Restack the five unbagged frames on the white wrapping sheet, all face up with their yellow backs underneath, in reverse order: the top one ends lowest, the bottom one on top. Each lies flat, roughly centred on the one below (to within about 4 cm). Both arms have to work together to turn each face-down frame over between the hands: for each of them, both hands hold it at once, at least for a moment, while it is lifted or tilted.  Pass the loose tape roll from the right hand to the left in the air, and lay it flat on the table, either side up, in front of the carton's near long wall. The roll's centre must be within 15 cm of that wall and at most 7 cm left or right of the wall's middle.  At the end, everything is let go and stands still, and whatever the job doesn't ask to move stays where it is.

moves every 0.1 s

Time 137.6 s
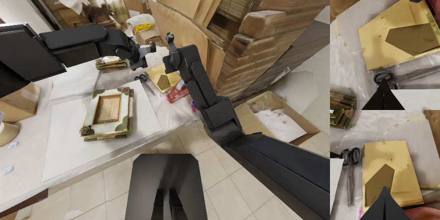C559 R504576362467569564589499546000e568586286 L476578366534581548524541412000e401522296

L499497501
hold
hold
hold
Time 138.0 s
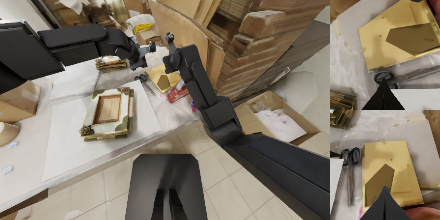C559 R504576362467569564589499546000e568586286 L476578366534581548524542412000e401521296

hold
hold
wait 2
R505508512498507500500
R509516524496513500500
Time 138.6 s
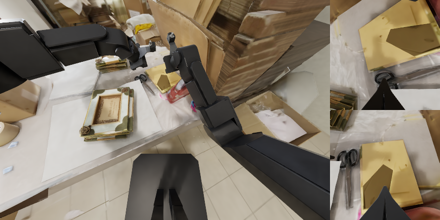C559 R506577365471570566591500541000e567586287 L476578366535581548524542412000e401520296

R508518524495511499500
R506518523495511500500e493491510
R511518528496515499500e493488512
R508518523496511497500
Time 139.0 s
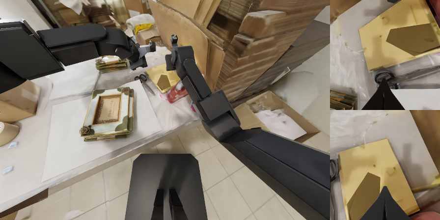C559 R510583375483573566597501524000e564583291 L476578366534581548524542412000e401520296

R506521522495511498500
R506522525496513499500
R505519522496511500500
R509518521495511500500e491485513 L501514500
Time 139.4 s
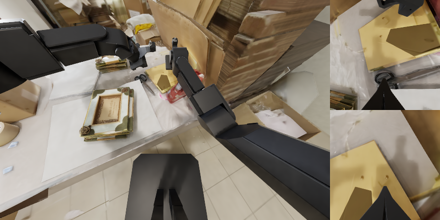C559 R513590384494575566600501507000e559579295 L476578366535580548525542413000e401521296

R511520522495512499500e491482515 L502529500
R508519522495510498500 L500538500
R507520515494506499500 L502546497
R508523510492503500500 L500544502
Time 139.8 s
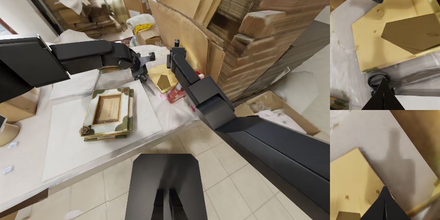C559 R517596392503578562600499496000e556573300 L475589366535580549525543413000e401526296

R513519510493503500500 L504538501
R511520508492503501500 L508535500
R508522505490502501500 L508533502
R503525500488501501500e497482511 L507530503
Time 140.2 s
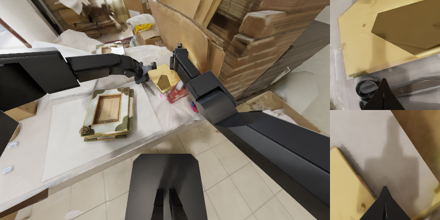C559 R521603396503585553600500494000e556568303 L476600366535580549525542413000e404531297

R498525498487500502500e494480512 L506529502
R497517497493500498500 L510518505
R492513493497501499500 L513510506
R486509492 L513505505
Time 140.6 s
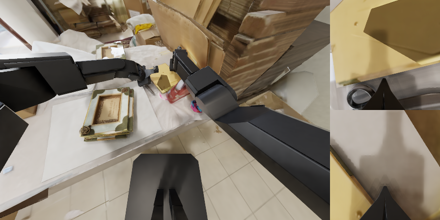C559 R521607396504588547600499492000e555564305 L478605367535580548525542413000e407534299

R485509492 L512502503
R486512490 L512501503
R483514488 L515500503
R483515488497498501500 L515500503
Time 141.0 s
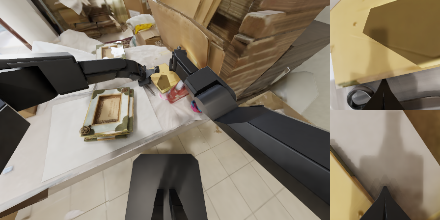C559 R521607396505588548600500491000e554564305 L478606368533581549525542413000e408534299

R482517486497498501500e495503497 L517500502
R479517485497497500500e494503497 L519499502
R478518485497495499500 L522498502
R477518484496497501500 L523498501
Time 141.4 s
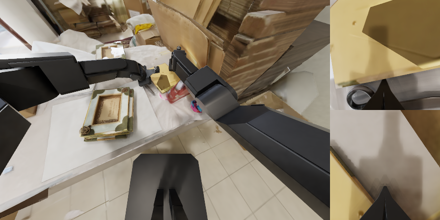C559 R521607396506587550599499490000e555563306 L478606368531582548526542413000e408534300

R477519484496497501500 L523499501
R477519484495496501500 L523499500500502498500
R477519484495496501500 L522499500500502497500
R477518484495496501500 L522499500500502497500
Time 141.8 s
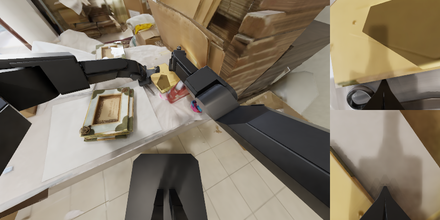C559 R521607396506587550599499490000e555563306 L478606368531582548526542413000e409534300

R477519484495496501500 L522499500500502498500
R477519484495496501500 L522498500501502498500
R477519484495496501500 L522499500501503498500
R477519484495496501500 L522499500500503497500
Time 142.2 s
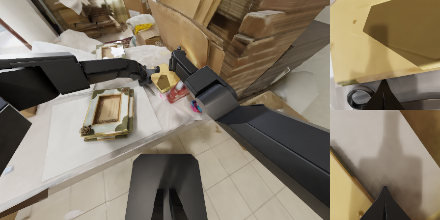C559 R521607396506586550599499490000e555563306 L478606368531582549527542413000e409534300

R477519484495496501500 L522499500500503497500
R477519484495496501500 L522499499500503498500
R477519483495496501500 L522499499500503498500
R477519484495496501500 L523494500500503498500
R478519484495496501500 L523490501500503498500
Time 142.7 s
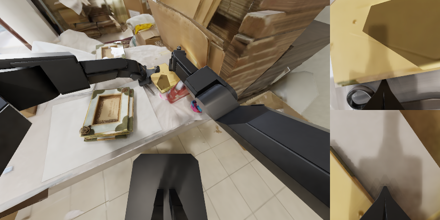C559 R521607396506586550599499490000e555563306 L478606368530582548527541413000e409534300

R478519484495496501500 L524484501501503497500
R479519485495496501500 L523479503502503497500
R480518485495496501500 L525476500502503497514
R481518486495497501500 L527473497502503496512
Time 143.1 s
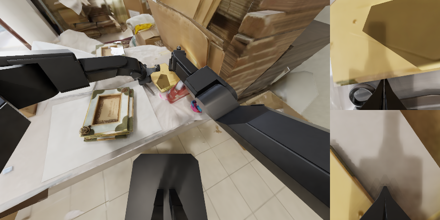C559 R521607396506586550600499490000e555563306 L478604368528584547527540412006e409533300

R482518486495497501500 L529472494506504493531
R483518487495497501500e495501499 L530470494510504491521
R482518486495496502500e496501499 L529475495508505492512
R483519486495496500500 L530483492508505490520
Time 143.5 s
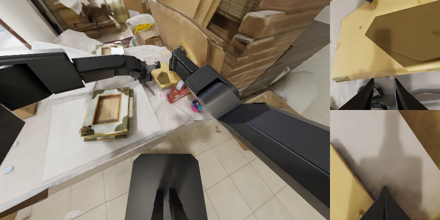C559 R521607397506586550600499490000e556562307 L480597368533577555530547417035e406533298

R483519486495497501500 L529487491511505489519
R482519485495497501500 L527491488508505491511
R482519485495496501500 L524494490509504491507
R482519485495496501500 L525494492513505489505
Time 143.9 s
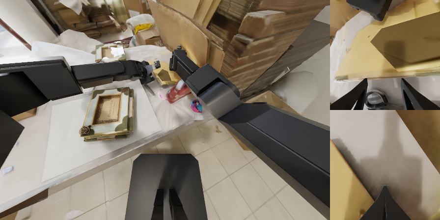C559 R522607397506586550600499490000e556561307 L483594368539565565534555424051e403535296

R482519485495497501500 L523500492511499490500
R482519485495497501500 L522502493509494492500
R483519485495497501500 L523501494508491493500
R485518486495497501500e496501499 L524499497508489493500
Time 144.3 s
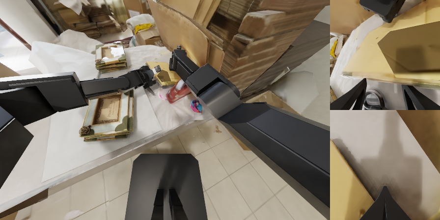C559 R521607397505586550600500491000e556561307 L483595368533549580549564441054e404545293

R485518486495497501500e496501499 L525496496505495494500
R487518486495497499500 L524496495501502496500
R486518486495498501500 L521495495501504497500
R486519486495497501500 L521495495501504497500
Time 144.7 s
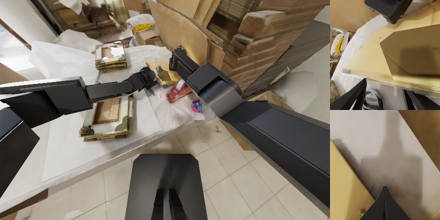C559 R521606397505587550600499491000e557560308 L484595369530546583553564445054e406548293

R486519486495497501500 L521496495501504497500
R486519486495498501500 L521496495500504498500
R486518486495498501500 L521497495500503498500
R486519486495498501500 L521496495501503498500
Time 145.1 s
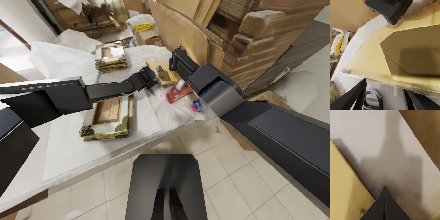C559 R521606397505587550600499491000e557560308 L484595369530546583554564445054e406549293

R488517487495498501500 L519497496503498497500
R490515488495498501500 L517497496504492496500
R493512491495498501500 L514504494503493496506
R497510493496498500500 L511504495503496497506
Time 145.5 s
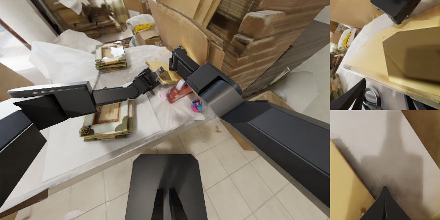C559 R521606397504587549600500493000e557560308 L484595368522542588560565454058e409552294

R497511493496499500500 L511499498504503503500
R497512492497499500500 L515495499505510509500
R497511493 L514494500505513512500
R495512492 L512493502506514512500
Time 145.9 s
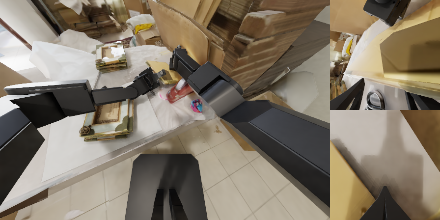C559 R522606397504587548600499492000e558559308 L486594368527539588547574452061e408549294

R493512492497499500500 L511495501506514512500
R492512491497499500500 L512498500506513513500
R491512491497499501500 L513499499506514512500
R491512491497498501500e498499500 L514500498506515511500
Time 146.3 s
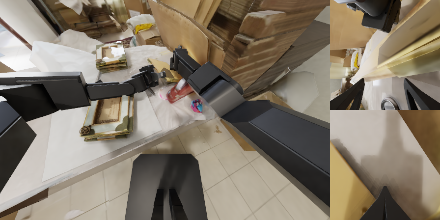C559 R522606397504587548600500491000e558559308 L487590369536536586525585454061e407543296

R490512491497498501500e498499500 L514502496507515511500
R490512491497497498500 L514503495506515511500
R488512490497498500500 L513504494506515511500
R488512490497498500500 L514505493507516510500
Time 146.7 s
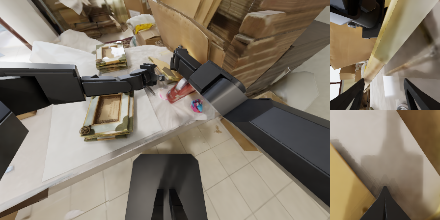C559 R523606397505587548600500491000e559558309 L489588370546533582504592461061e406537298

R487512490497497500500 L516504493507516509500
R487512490497497500500 L517503493507516510500
R487512490497497500500 L518503492507517510500
R487512490497497500500 L519503491506517510500
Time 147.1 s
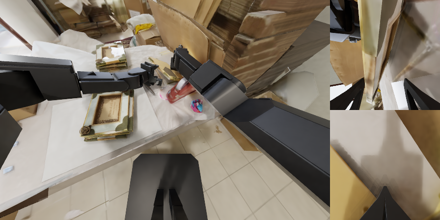C559 R523606397505587548600499491000e559558309 L491588368558532575484595472061e406533298

R486513490497498500500 L515506492504511508460
R487513490497498501500 L508505497502504506460
R500500500500500500500 L500500500500500500500
R500500500500500500500 L500500500500500500520
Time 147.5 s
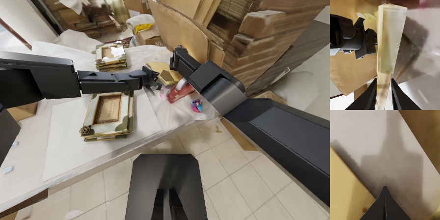C559 R522606397504588548600499492000e559558309 L492591366560535572476594474026e407532299

L501501499500500500525
L505501499500501500515
L506500499
L505500499
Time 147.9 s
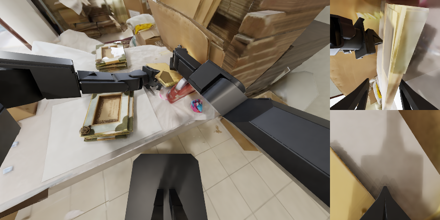C559 R522606397504588548600499492000e559558309 L492591366560536572476593474046e407532299

L505499499
R498500498 L505500499
R496501497 L504500499
R494503496 L503499500503500500500
R491503495 L502498501505499501500
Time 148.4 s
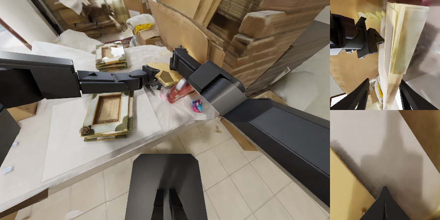C559 R522606397504588548600500492000e558558309 L491590367559534573476594476046e407532299

R490504495 L503501500505499501500
R490505495 L506502499506500501500
R492506495 L509504500503500501500
R493506495 L512505502
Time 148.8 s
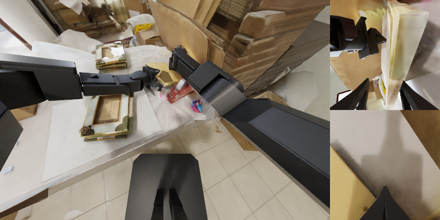C559 R521606397504587548600500491000e558558309 L492590367558530575475595481046e407533299

R493506495 L512503503
R494506495 L509503505
R494506495 L505503504501500501462
R495506495 L503503503500500501462
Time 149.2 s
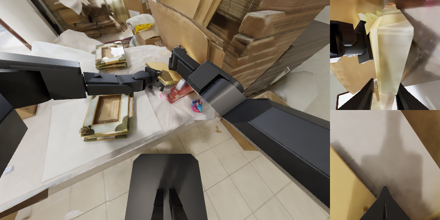C559 R520606397504587549600500491000e558558309 L494592367558531575474595481026e409534300

R495506495e500498501 L501503503499500501476
R496507495e500497501 L502499504500500501488
R499504497 L502499504500500501489
R501504498 L502500504500500501489
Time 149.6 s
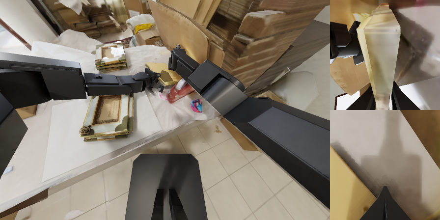C559 R520606397505587550600499492000e558557309 L494593367558533574472594479020e410534300

R501504498 L502499504
R500503497 L502499504
R500503497 L502498504
R500503497 L502498504
R501504497 L502498504
R501504497 L502498504
R501504497 L502498504
R501504497 L502498504
R500489495500500500500 L500495502
R498475492503499500500 L497492501
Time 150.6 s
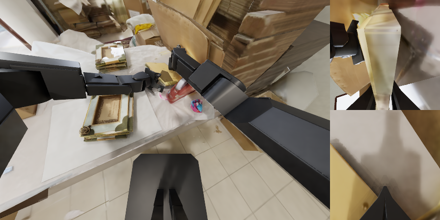C559 R520604395505588548600499491000e559557309 L494593367558534574472594479020e409534300

R496463494507497500500 L494488499
R496468499506498500500 L497489499
R498468495508494500500 L494486498
R503468486508491499500 L490484499
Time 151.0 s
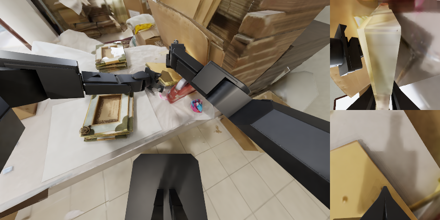C559 R515595390501585553600500499000e564559308 L494591365559535573471593479020e408532300

R504471488508492500500 L489483500
R498474484508489500500 L490484498
R495474477508486499500 L491483496
R497477480508489500500 L492484497
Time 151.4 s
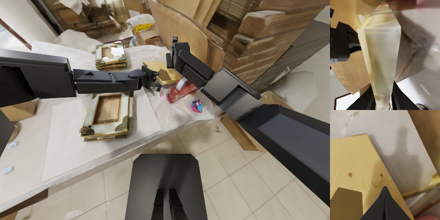C559 R513588381491580559599500515000e574562305 L490588364559535573471593479020e405529298

R500478481508489500500 L490483498501499498490
R496475477508486499500 L488482496500500498490
R499478481507489499500 L489484497
R499477480507489500500 L487481498500499498490
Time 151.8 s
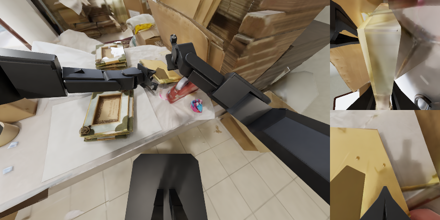C559 R510582373481576562595498531000e581563302 L487585362559535573472593477020e400527295

R497476476508486500500 L487481494499500498490
R500480480507489500500 L488481495
R499480479506489500500e522490497 L485480497500500497490
R495478474507486499500e523488497 L484479494498500496490
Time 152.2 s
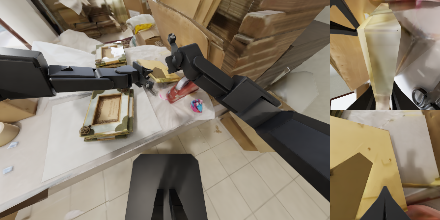C559 R508577363470572563588495548000e588563300 L482581358561537570474593473020e396523291

R500478481508489498500 L485480496
R499474482509488499500 L482476496499500496490
R497474477510485498500 L482474492497502495490
R499473475512485497540 L473469491498500494490
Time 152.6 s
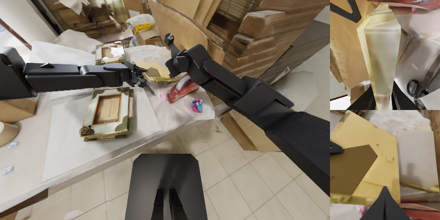C559 R505571353460567563576486563004e595561298 L475577354564539566478592468020e389519285

R499475476513485496540 L470468492497499494490
R500477479515486495540 L474470491496500494490
R502478481516487494531 L477469492497501493490
R502480482516488493517 L478471493497501493490
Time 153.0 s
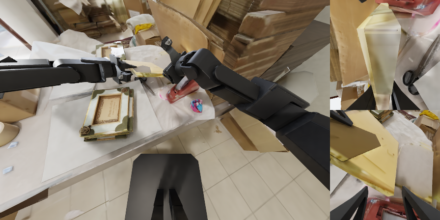C559 R503567343451559564560469574055e601558296 L466569349568540561485590459020e382514274

R502480482516488493507 L477473494496500494490
R501480482515487493500 L479474496496500494490
R503481482515487493500 L481474497496501493490
R503480483516488493500 L482476499496501493490
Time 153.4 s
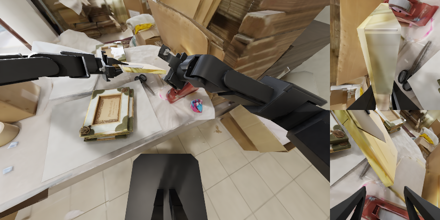C559 R502563334443551564541450576059e606553296 L460564344575540553491586449020e377510267

R503482482516488493500 L480479502496499493490
R501482481516487493500 L480479505495498493490
R502482482515488493500 L479481507495498494490
R501481482515488493500 L481481509495499494490
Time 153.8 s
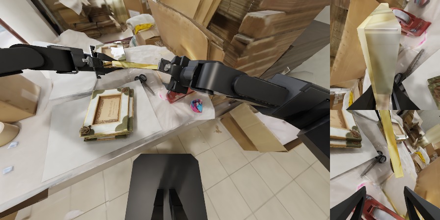C559 R501559326436545562521432571059e610549295 L456560341580538546497579439020e375509262

R501481482516488493500 L482481509495499493490
R501482483516488494500e511486497 L481482509495498493490
R502484485516488495500e511488496 L480482508495498493490
R503485488517489496500 L481483508495499493490
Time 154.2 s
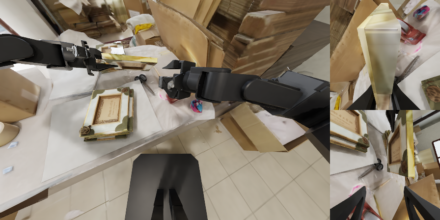C559 R500555318428537558503418557059e612545295 L452557340585535538503570429020e375507261

R504486491517490495500 L482482508495499493490
R503488492517490496500 L482482508494498494490
R502488494518490497500 L483483506494498494490
R504492494517491496500 L484483505495498494490
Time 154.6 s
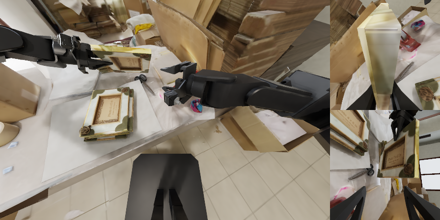C559 R499553314420528554491407535059e615543293 L449553339589532532507560420020e375506261

R503491495517490497500 L484484503494498494490
R503491495517490497500 L485484501494498495490
R504492496518491497500 L485485500493497495490
R503491495518491497500 L487486498493497495490
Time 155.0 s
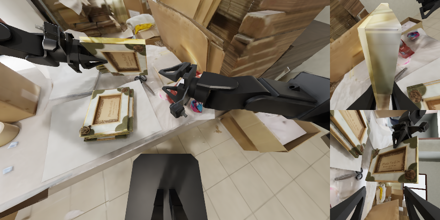C559 R498552311413518546484402509059e618541292 L447550336592529527510548413020e374505259

R504492495517491497500 L487489497493498496490
R503492495517490497500 L488490495492498496490
R504492496517491497500 L489490495492497496490
R503492498517491497500 L490491492492497496490
